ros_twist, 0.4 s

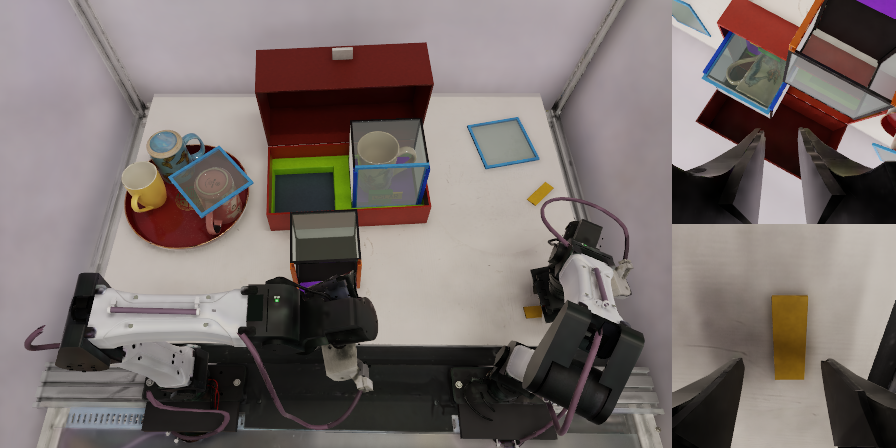R 163 -416 34, 3 -35 -94, -100 -8 0, 60. L 130 8 229, 52 -36 -78, -13 87 -48, 28. Camera -174 9 981, 49 2 -87, 1 -100 -1

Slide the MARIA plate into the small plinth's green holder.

right_twist: {linear: {x: -0.010, y: -0.005, z: -0.027}, angular: {x: 0.01, y: 0.01, z: 0.00}}
right_gripper: {position: 0.061}
left_twist: {linear: {x: 0.000, y: 0.000, z: 0.000}, angular: {x: 0.00, y: 0.00, z: 0.00}}
left_gripper: {position: 0.028}
